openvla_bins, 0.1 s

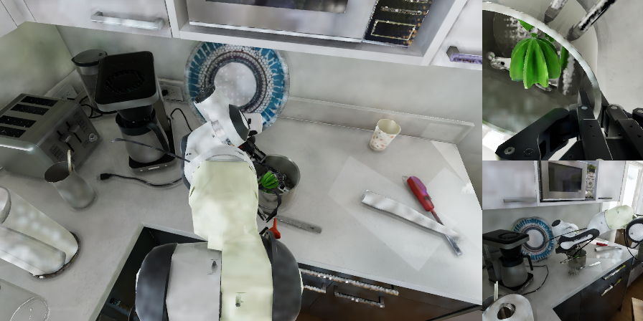R 68 2 917, 47 51 72, -57 -45 69, 11. Camera 798, 0 -64 -77

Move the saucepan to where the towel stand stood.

128 127 127 128 128 128 0
